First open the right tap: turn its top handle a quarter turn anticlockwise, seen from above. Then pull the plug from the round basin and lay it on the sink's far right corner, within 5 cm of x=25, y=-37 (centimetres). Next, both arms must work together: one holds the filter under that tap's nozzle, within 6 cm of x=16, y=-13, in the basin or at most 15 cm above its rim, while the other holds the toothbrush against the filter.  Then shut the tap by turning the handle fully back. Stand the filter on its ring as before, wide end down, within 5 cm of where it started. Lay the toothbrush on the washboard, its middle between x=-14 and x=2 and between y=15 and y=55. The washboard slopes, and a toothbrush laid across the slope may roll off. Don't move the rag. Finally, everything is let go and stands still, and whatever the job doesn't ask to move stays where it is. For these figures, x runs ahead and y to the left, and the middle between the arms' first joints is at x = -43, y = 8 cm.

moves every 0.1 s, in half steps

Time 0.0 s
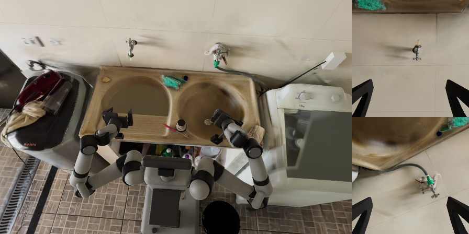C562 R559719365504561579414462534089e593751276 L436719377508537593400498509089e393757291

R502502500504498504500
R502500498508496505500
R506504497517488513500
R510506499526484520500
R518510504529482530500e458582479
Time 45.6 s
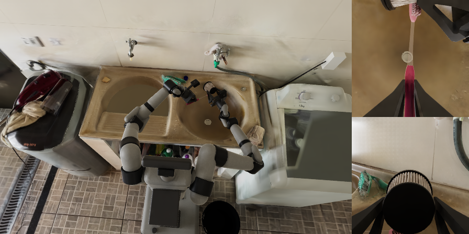C562 R558769440454493589589500546056e595750315 L534780427565575508544471415011e446744367

L502484502
L504490496
L504488498
L506488496
L506490496
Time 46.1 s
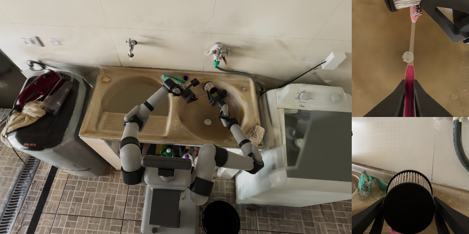C562 R558768440454493589589500546056e595750315 L534779428565576508544470415011e446743368

L507488493e496482502
L507486491e496480502
L505484494
L505486494
L502492500
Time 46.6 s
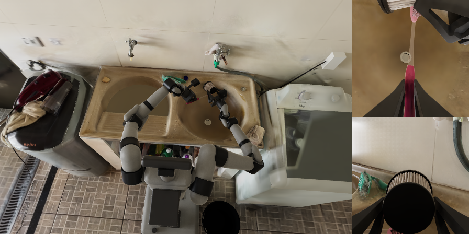C562 R558768440454493589589500546056e595750315 L535778427565575507544469415011e446741368

L501494506
L499496508
L497496512
L500490504
L504486496
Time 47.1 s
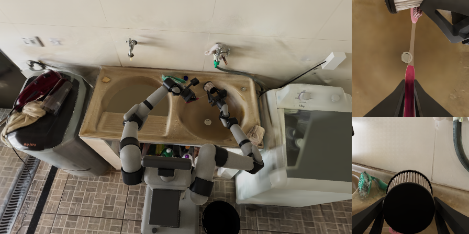C562 R558768440454493589589500546056e595750315 L534779428566575506543469416011e446740368

L509484487
L509482487
L507484493e496484500
L504492502e498480502
L497496510
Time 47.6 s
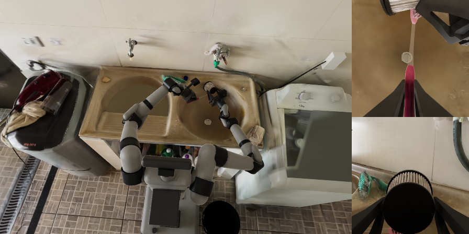C562 R558768440454493589589500546056e595750315 L534778428566575507544469415011e446738368

L495498510
L499494506
L502490500
L506486496
L507486491
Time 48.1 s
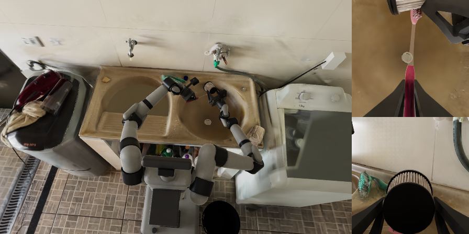C562 R558768440454493589589500546056e595750315 L533778429566575506544469416011e445737368

L506486496
L506486496
L506488496
L508488495
L508488495
L506488496
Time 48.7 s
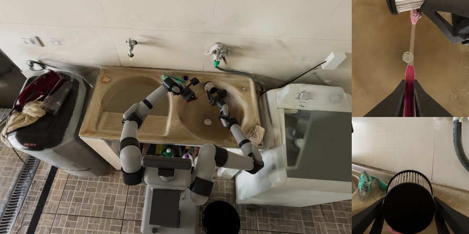C562 R558768440454493589589500546056e595750315 L534777428565575507544470415011e445737368

L506488496
L504492498
L502494500
L502496500
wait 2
L500504496
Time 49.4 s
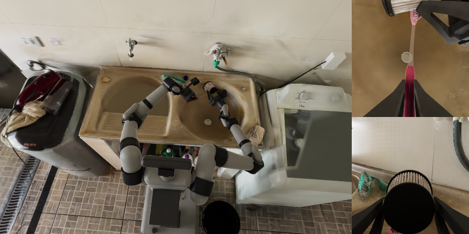C562 R558768440454493589589500546056e595750315 L534777428566575507543470415011e445738368

L499510492
L492528479
L485546467
R496500494496498496490 L434538453
R489500489493496493490 L391520443494498503490
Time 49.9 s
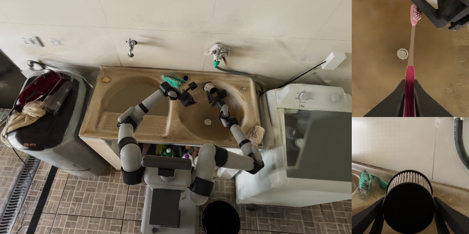C562 R557769440453495588588500547056e595749315 L528778420568573506541470414011e435743364

R471500470489488485490 L360510454497490508490
R460500459484482477490 L352514462499482510490
R451498446477478470490 L354526460495478512490
R447496438475476464490 L353532466495474514490
R440494433475472464490 L355530468495474516490e401460424
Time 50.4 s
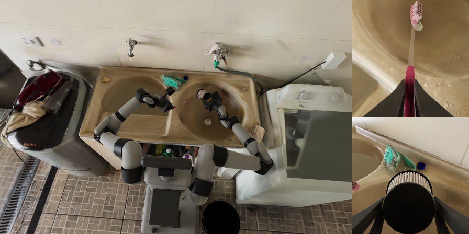C562 R545771427441523577578492562056e599734311 L494777411560578517557474422011e408742350

R442496435475472464490 L355528468495474514490e405438418
R442500435473472462490 L353524470497472516490
R440498433473472464490 L351524471497472516490
R440494433475472464490 L352526464495474514490
R440496433475472464490 L352524464495472514490
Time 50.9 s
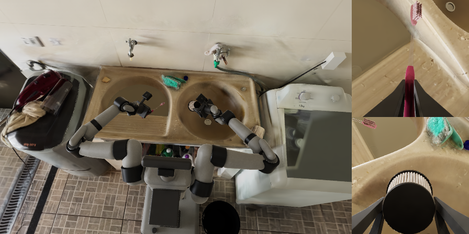C562 R531773410440560552558488581056e599721310 L460778404546584530575481436011e391722328

R438496435475472466490 L352524462495472514490
R430494436475472468490 L350522463495474514490
R430494434473472468490 L360538464495478514490
R428492434475470468490 L373552467495480512490
R428504436477472470490 L404572476497488506490
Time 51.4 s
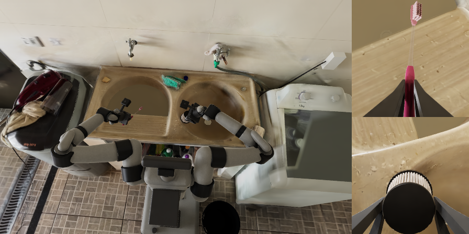C562 R517775393454587521535496594056e595721320 L429785397533587537587488452011e392696312

R428518438480474472490 L420590483496494504490
R448540458489482485490 L444592481
R468554481498492496490 L460586479
R494550497e494510504 L481562484
R496536498e496496500 L491542485
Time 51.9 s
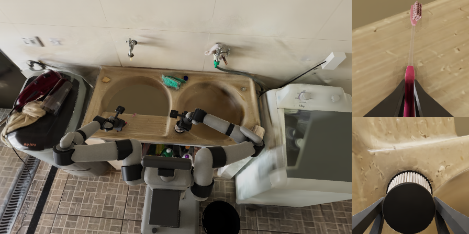C562 R509786384462592508525502597056e589726329 L419801395531588536588488453011e391700314

R497508508 L495526488
R499502508 L491522489
R498504502500500500532 L491518491498500502520
R498502502500500502532 L491516491496500502520
R498500502502500500523 L491516491496498500517
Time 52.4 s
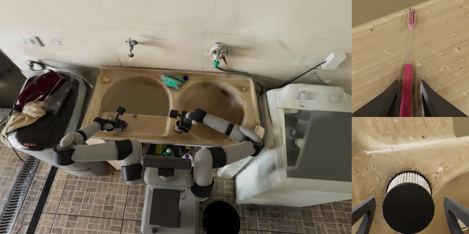C562 R509787385462592509525501597081e589725329 L419802395532587537587488452027e391701315

R500500502502500500505 L493514491
L491514491
L495512492
L496510494
L500504498
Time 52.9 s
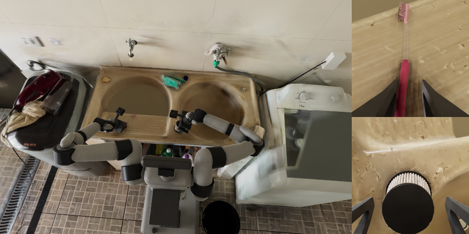C562 R508787385462592509525501597085e589724329 L418804394531588536588488453029e391701315

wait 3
R502490500 L500494500
R506482499 L500488504
R514458497 L499466506
R522436496 L499444512
R543414510504502506500e516422446 L488414503
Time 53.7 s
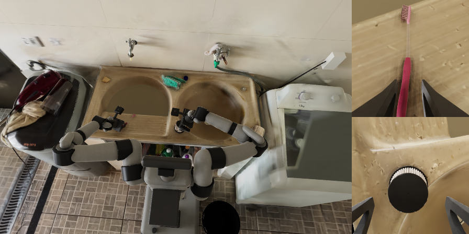C562 R511778385460591510525500597085e591719325 L417798394531588535588487454029e393698313

R562408525509506511500e520416424 L485396491
R595414552515514517500 L474398482
R611426573518520525500 L476406480
R621440574516522527496 L487434483
R616444570516520527500 L493454491
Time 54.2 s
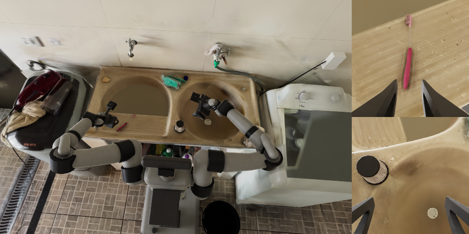C562 R533758400445579529537491593083e595705308 L412779390530588536588489453029e400684303

R613440573518518529500 L502476496
R611438573518518529500 L506488497
R610438571518518529500 L504492500
R606436571518516529500 L504492502
R604436571518516529495 L504492502
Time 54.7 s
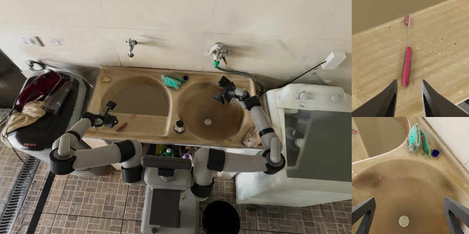C562 R562741420435556552555486583080e596706305 L412777389530588535588489453029e401683302

R603436574521516530495 L504492502e493508491
R589436577521514532495e510556547 L504494502e491510491
R587438583521514532500e505568560 L504496506
R550444598521514534500 L494498504
R516448613521512534500 L494500501
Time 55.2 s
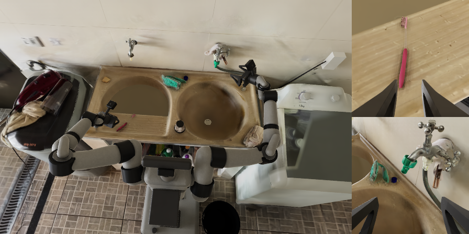C562 R584724442434525571571487569074e596718318 L413777389532588535588487453029e400684301

R463450608520506528500
R440444593520504522500e455544588
R447460563513502515500e465530559
R467478539509502511500 Le492512495
R489496517 Le494510495
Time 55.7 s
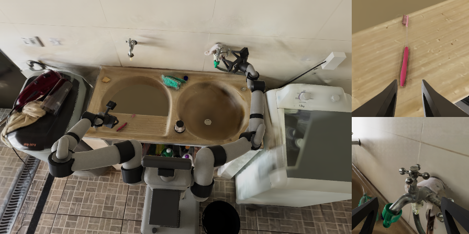C562 R574715459434506575574490566074e588727335 L413777388531588535588487454029e399684300

R503500506 L502496504
R504498502 L500496504
R504498500 L502504498
R506498499 L502502498
R504498500
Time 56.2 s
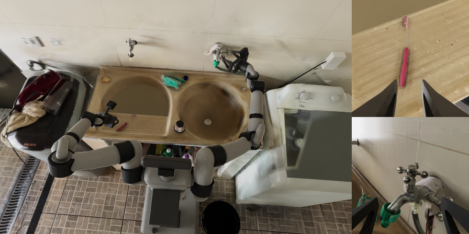C562 R574715460434506575575490566074e587727336 L413777389531588535588487453029e399685300

R502496500
R502496500
hold
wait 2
R495500508
R487498515
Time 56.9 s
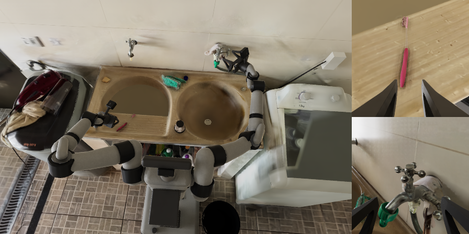C562 R575716461435506576575490565074e586727337 L413776389532588535588487453029e399685300

R465494537
R446488553
R438488553500496500490
R440486545500494500490
R458486528500496502492
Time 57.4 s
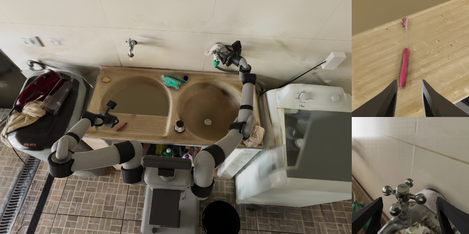C562 R566715472436507577576490564063e576724347 L413776389532588535588487453029e399685300

R471488514
R486494505500498500489
R498498500500500500491
R496498500500500500489
R498500502500502502494
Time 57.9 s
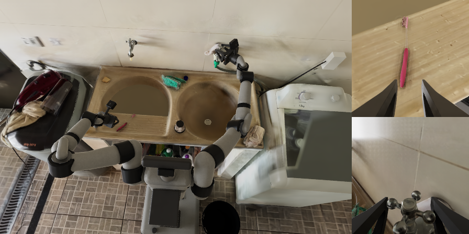C562 R563714473435506576575490565050e574723348 L413776389532588535588487453029e399685300

R500500502500510502500
R502498502500518502500
R506500501500530504500
R508500499501536506500
R510502499499544506500
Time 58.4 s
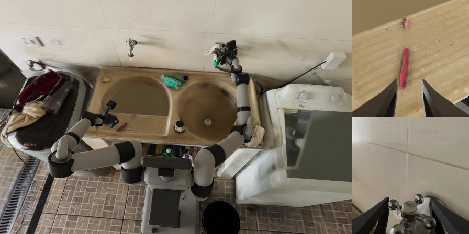C562 R563713474455503589589493545047e579728345 L413776389532588535588487453029e399685300

R510504499499548508500e511540491
R510504499499550508500e498544502
R506502499501550510500
R504504500499548508500
R506500499501544508500
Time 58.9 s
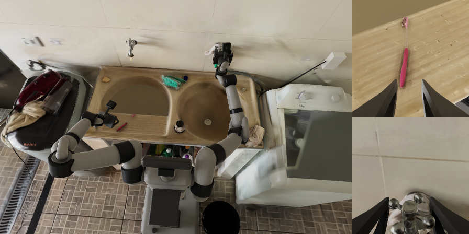C562 R565713474497501600600499503047e576737346 L413776389532588535588487453029e399685300

R504502500499534506500
R502502498498528504500e416590545
R500502498500518504500e423582537
R502506500503512508500
R500502500500504502522
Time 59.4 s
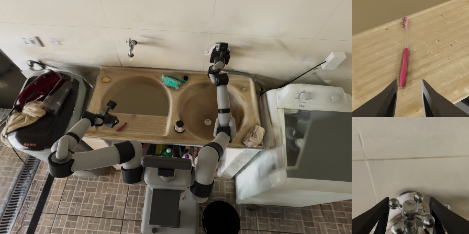C562 R566713474515501599599502485051e565748353 L413776389532588535588487453029e399685300

R502500500500504500522
R498502500498492500514e482520504
R494504501498478498500e490522499
R484508501498456496500
R484510501497446492500
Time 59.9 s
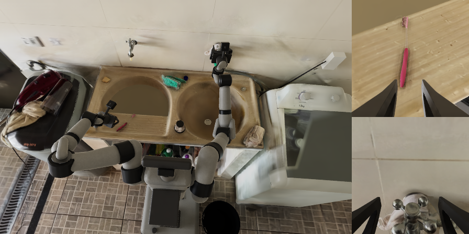C562 R564712474496502600600500504068e565749352 L413776389532588535588487453029e399685300

R498504496499440488500
R502502496499436488500
R497500494499434488500
R493492493501434488500
R489496493499446490494
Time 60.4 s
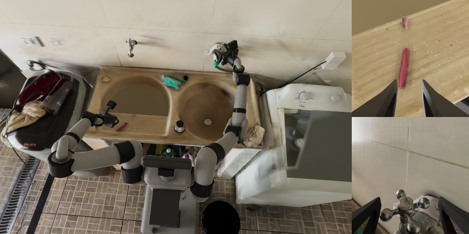C562 R565714474444505583583492556068e574737349 L413776389532588535588487453029e399685300

R490496495499458492494
R488490497502474496485
R488490499500486498489
R494490499502496500488
R500492500502500500494
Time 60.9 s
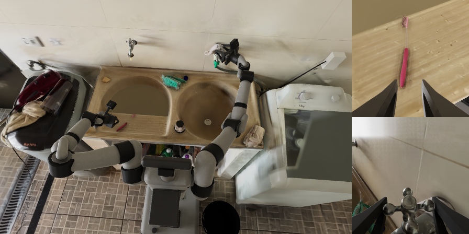C562 R563714473431508572571490569053e570728352 L413776389532588535588487453029e399685300

R500494502502512502494
R500494502502522504494
R504494504503538506504
R508498503501546506500
R510498503501554508500e495568492
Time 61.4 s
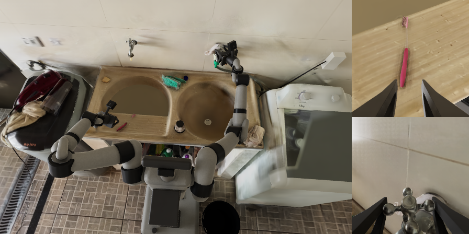C562 R564714474454505588588493547053e574739348 L413776389532588535588487453029e399685300

R510496503501556510500e474564506
R508496503503552508506
R506494501503548508500
R506494501503536506500
R506496499500526504500
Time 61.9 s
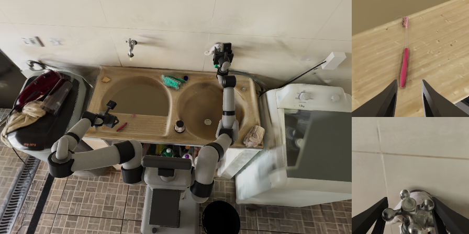C562 R565714475491502600600499509051e567750351 L413776389532588535588487453029e399685300

R502496498500518502500
R506496497500518502500
R502496498500514502500
R502496498500512502500e471514511
R500496498502512500500e467516513
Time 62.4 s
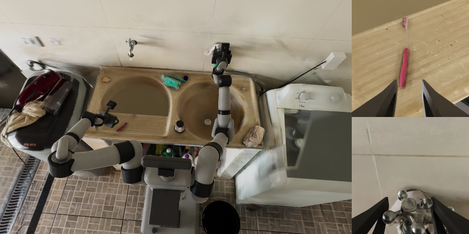C562 R566714474504503600600500496050e562752353 L413776389532588535588487453029e399685300

R502494498502512502514
R500496498500506502520
R498496498500502502515
R496500500500500500505e482510506
R496500500e482510506
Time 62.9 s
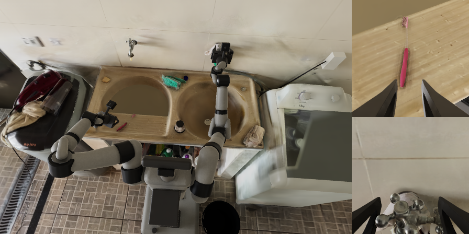C562 R568712474511501599599500489068e559753354 L413776389532588535588487453029e399685300

R488500501
R488504501
R494502501
R494502501
hold
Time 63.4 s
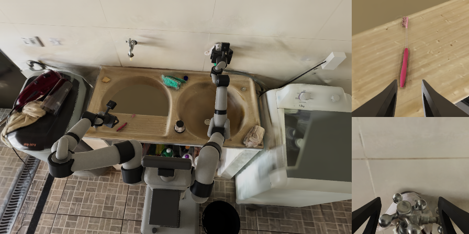C562 R567713474510502600600501490068e558753354 L413776389532588535588487453029e399685300

hold
hold
hold
hold
R499502490
R498504480
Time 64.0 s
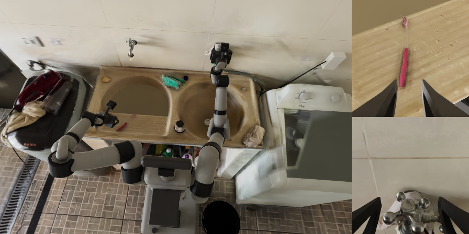C562 R566712473509502600600501491068e557755354 L413776389532588535588487453029e399685300

R498508456
R499514436e490560477
R508516427e484566473
R504522429
R494518450
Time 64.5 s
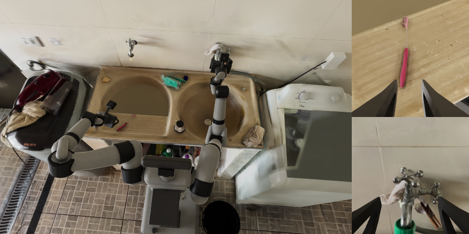C562 R564715457509501600600500491068e556767349 L413776389532588535588487453029e399685300

R499512470
R507506487e486514497
R505500494e486508501
hold
hold
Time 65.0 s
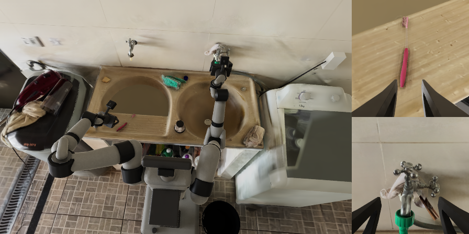C562 R565716454510502600600500490068e554770347 L413776389532588535588487453029e399685300

hold
hold
hold
hold
hold
hold
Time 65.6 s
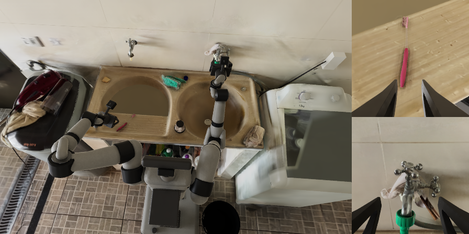C562 R564716454509502600600500491068e554770347 L413776389532588535588487453029e399685300

hold
hold
hold
hold
hold
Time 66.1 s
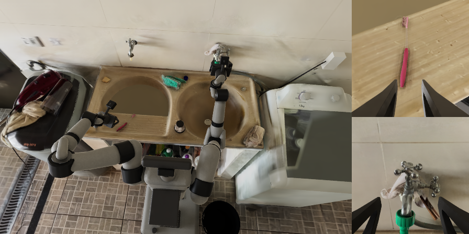C562 R564716454509502600600500491068e554770347 L413776389531588535588487453029e399685300

hold
hold
hold
hold
hold
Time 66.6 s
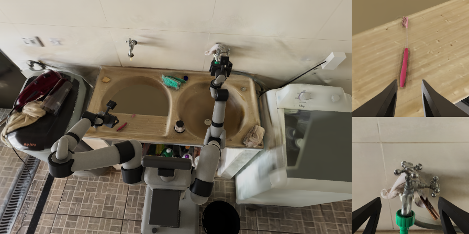C562 R564716454509502600600500491068e554770347 L413776389531588535588487453029e399685300

done
